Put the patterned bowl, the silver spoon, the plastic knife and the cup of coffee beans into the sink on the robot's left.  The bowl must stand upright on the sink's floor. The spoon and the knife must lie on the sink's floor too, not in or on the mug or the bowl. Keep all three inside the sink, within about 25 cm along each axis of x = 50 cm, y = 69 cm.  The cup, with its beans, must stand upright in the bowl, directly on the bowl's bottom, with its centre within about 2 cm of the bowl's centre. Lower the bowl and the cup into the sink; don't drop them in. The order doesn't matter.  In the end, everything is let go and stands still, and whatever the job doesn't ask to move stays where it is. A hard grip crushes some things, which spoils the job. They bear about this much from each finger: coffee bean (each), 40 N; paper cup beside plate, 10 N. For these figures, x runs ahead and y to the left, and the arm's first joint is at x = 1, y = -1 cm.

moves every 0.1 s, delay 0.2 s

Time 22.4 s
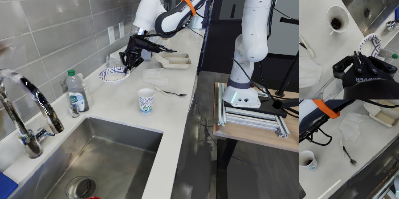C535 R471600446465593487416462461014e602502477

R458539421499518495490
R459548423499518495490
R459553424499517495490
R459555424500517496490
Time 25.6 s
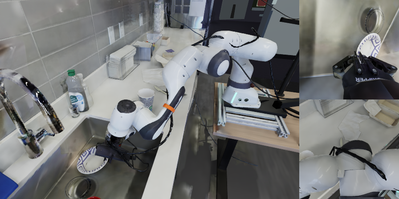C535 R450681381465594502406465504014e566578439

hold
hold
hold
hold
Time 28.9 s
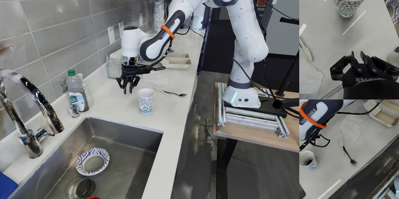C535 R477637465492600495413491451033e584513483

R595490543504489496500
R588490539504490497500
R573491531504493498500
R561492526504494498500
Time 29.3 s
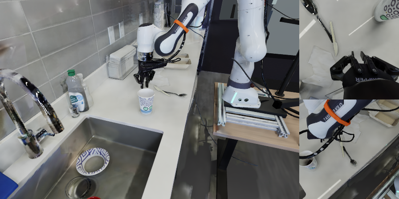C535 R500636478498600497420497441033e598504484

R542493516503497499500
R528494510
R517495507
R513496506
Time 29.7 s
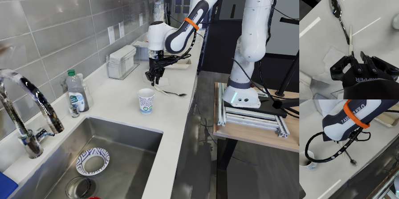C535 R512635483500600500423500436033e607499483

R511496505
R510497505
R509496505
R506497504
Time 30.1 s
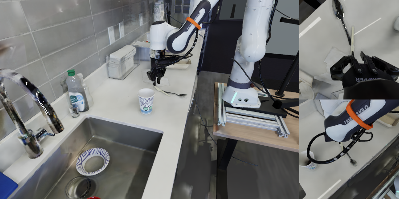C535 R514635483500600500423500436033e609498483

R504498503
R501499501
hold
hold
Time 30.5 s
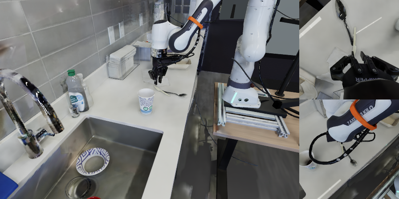C535 R516634484500600501423500437033e611498483

R498501499
R498501499
R498501499
R498501499
R498501499
R498501499
R498501499
R499511502
R499521505
R500530505
R501536505
R501531504
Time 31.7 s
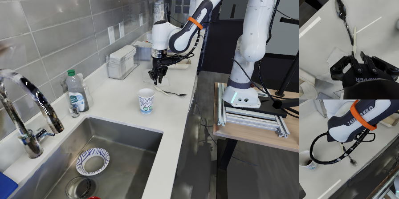C535 R516636485499600500422499437033e609499483

R501524503
R500516502
R500510502
R500507501
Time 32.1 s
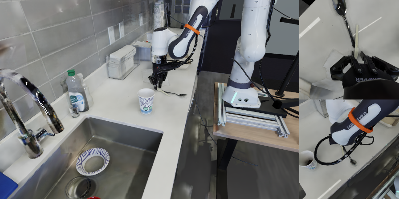C535 R516644485500600499422499437033e604501485

R500507502
R500507502
R500507502
R500506501
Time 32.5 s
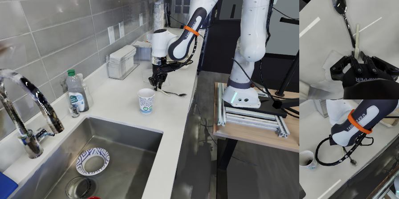C535 R516646485500600499422499437033e603501485

R500506501
R500506501
R500506501
R500506501
R501506501
R501506501
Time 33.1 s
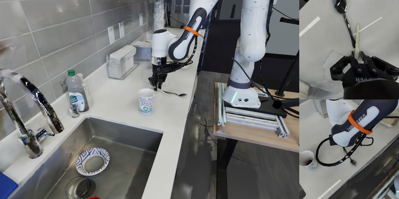C535 R516646485499600500423500437033e602501485

R501506501
R501506501
R501506501
R501506501
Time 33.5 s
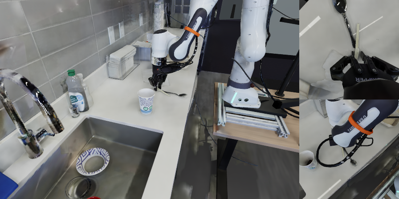C535 R516646485499600501423500437033e602501485

R501506501
R501506501
R501503501500500499468
R501501501500500499468
R501501501500500499470
R501501499500499499480
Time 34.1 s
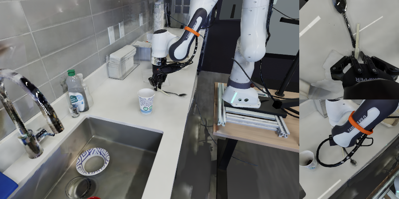C535 R516646486499600501422500437021e602501485

R502499498499499499485
R502499498499499499485
R502499498499499499485
R502499498
R502499498
R502499498
R502499498
R502499498
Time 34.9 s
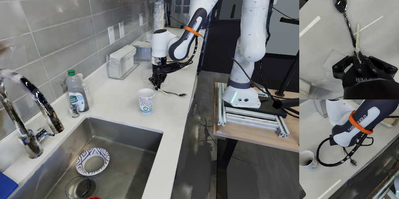C535 R516646486499600501423500437016e602501485

R502499499
R502499499
R502499499
R502483499
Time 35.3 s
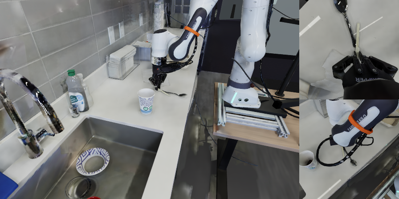C535 R516646486499600500423500436016e603501485

R501467499
R500440499
R497417501501501501490
R489414486502505502490
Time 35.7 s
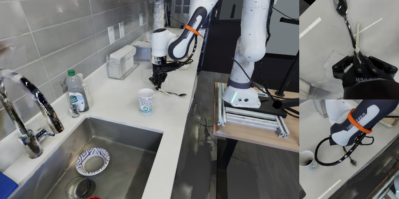C535 R516642485502600499423501436016e606500484

R482420472502510503490
R473438451502515502490
R466454436502520501490
R459466428501523500490
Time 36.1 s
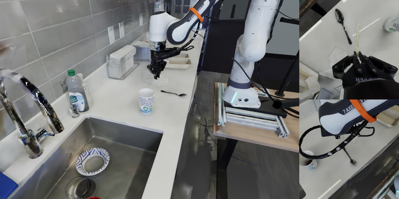C535 R512619478500600499419500441016e615497480

R454472426501524500490
R449480428502525500490
R445487429502526500490
R442498430502526500490
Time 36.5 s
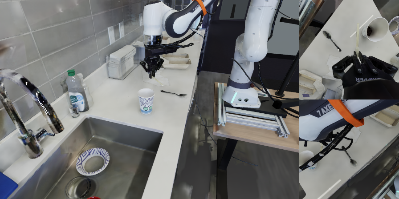C535 R503609454500600498409499459016e611498477

R440506429502527499490
R439519430502527499490
R438527431503527500490
R437537434503526500490
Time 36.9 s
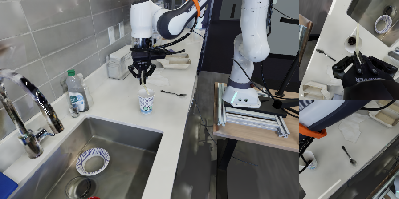C535 R490609431501600498402500482016e597505474

R437543436503526500490
R437547438503526501490
R437548438504525501490
R444554441504524501490
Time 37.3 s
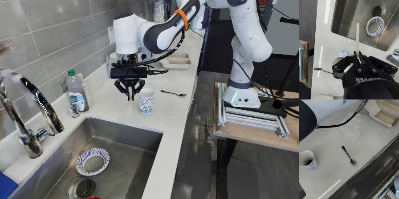C535 R478620410502600497400503505016e579520465

R451560443503522500490
R469570455503517498490
R485577466502512497490
R501579477501508496490
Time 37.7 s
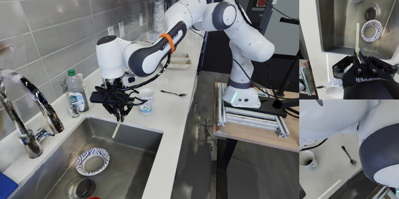C535 R469638393506600498403507524016e567541454

R512577483500506496490
R518570485500505498490
R520564484499504501490
R521553485500504503490
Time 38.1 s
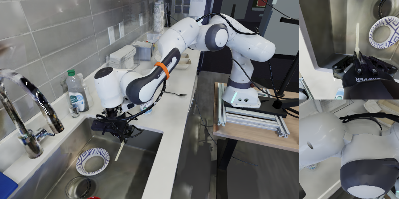C535 R475663387515599497405515527015e563558449

R522546488500503503490
R518534492501503504490
R513526495501503504490
R507518498502503504490
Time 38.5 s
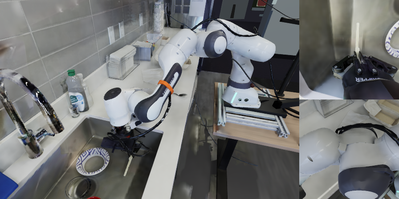C535 R483680383516599496405516528015e563563447

R503513500502503504490
R499509500502503504490
R496506501501503505490
R494503501501503505490
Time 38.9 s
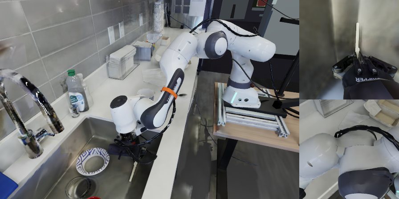C535 R487686382516599496405517528015e563564446

R493501501501503505490
R493500501501503504490
R493499501501503504490
R493499501501503504490
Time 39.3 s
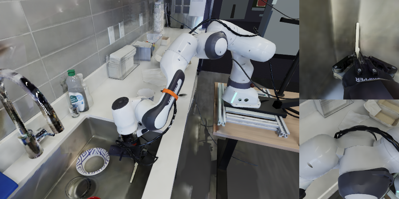C535 R488687382516599496405516528015e563564446

R494499501501502503490
R497498501
R499497501
R500497501
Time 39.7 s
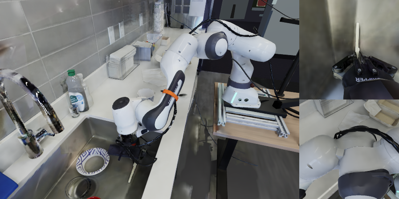C535 R486687382513599496406513530015e564564445

R501497501
R501497501
R501498501
R501499501
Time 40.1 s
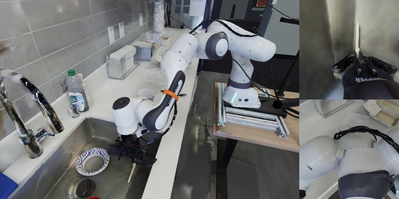C535 R486687382512599496406513531015e564564445

hold
hold
hold
hold
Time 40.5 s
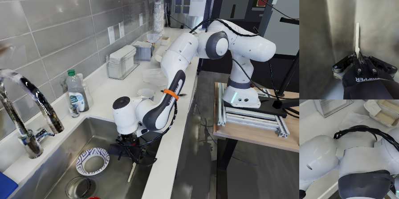C535 R486686382512599497406513531015e564563445

R500500500500500500540
R500499500500500500540
R495486501500500500540
R491472503500500500540
R475454509500499500540
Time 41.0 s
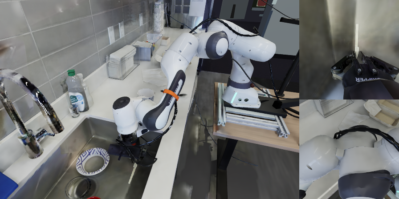C535 R486686382512599497406512531034e564562445

R463440516501498499540
R462427523501492499536
R466421527500487499527
R477419529500482500517
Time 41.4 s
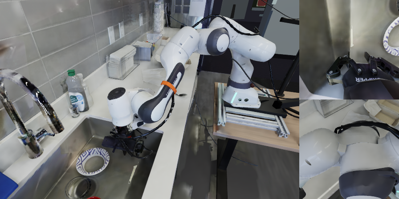C535 R477671385511599498405511530071e564557447

R486419530500479500508
R499420533500477500500
R511421538500476499500
R527427544500476499500
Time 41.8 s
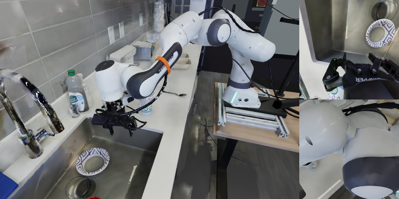C535 R469646393508600499401508513089e566546452

R539430550501476499500
R550434553501476499500
R556436555501476500500
R560439556501476500500
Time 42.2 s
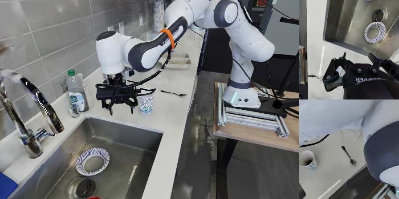C535 R474624405507600501401507492089e574528459

R561442556500475501500
R564455560499474502500
R566466563499472503500
R567490566499471503500
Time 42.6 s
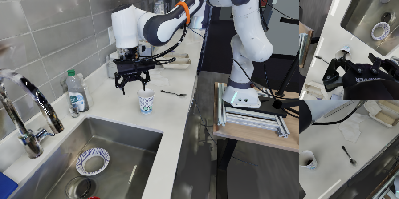C535 R489606421507600503405508470089e591510468

R566509566499471504500
R563530562499473504500
R558543558498474504500
R554551555498475504500
